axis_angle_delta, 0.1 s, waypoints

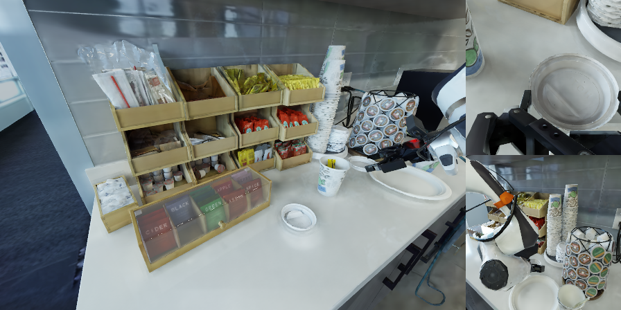R 448 -269 61, 78 12 -61, 15 -99 0, 88. Camera 378 476 418, 63 -62 -47, -71 -71 -2

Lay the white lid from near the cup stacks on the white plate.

position: -7.9 -3.0 0.6; rotation: -0.04 -0.09 -1.00 7.3
